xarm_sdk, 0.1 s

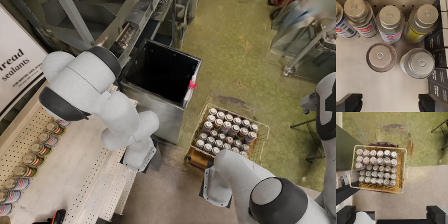R 311 -454 429, 0 0 -100, -1 -100 0, 78. L 106 646 158, 0 10 -100, 100 -3 0, 63. Camera -137 25 1029, 37 14 -92, 36 -93 0
right.set_servo_cartesian([310.9, -454.4, 429.3, 179.8, 0.2, -0.6])
right.set_gripper_position(849)
left.set_servo_cartesian([105.5, 645.5, 157.6, -179.8, -5.7, 88.5])
left.set_gripper_position(683)

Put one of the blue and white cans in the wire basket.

right.set_servo_cartesian([310.9, -454.4, 429.2, 179.8, 0.2, -0.6])
left.set_servo_cartesian([99.6, 651.1, 153.5, -179.8, -6.2, 89.3])
left.set_gripper_position(680)
